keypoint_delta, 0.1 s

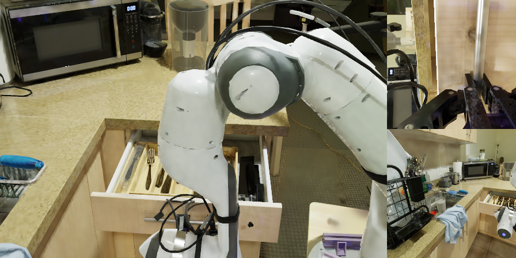R -20 745 840, 10 17 98, 0 98 -17, 13. Camera 646, 0 49 87, 100 0 0

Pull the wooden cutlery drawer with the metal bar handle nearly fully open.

R499498485499512499499488503
